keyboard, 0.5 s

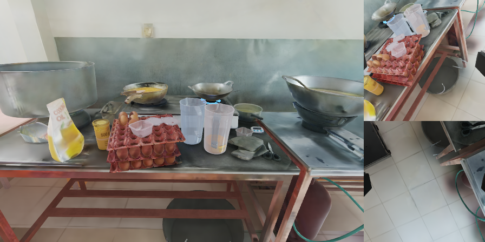R 525 -35 387, -26 95 14, 44 -1 90, 82. L -328 30 180, 66 38 65, 52 39 -76, 82. Base. Head 0 25. Camera 484, 1 41 91, 100 -2 0

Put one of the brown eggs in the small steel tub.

B 25 1 0.7
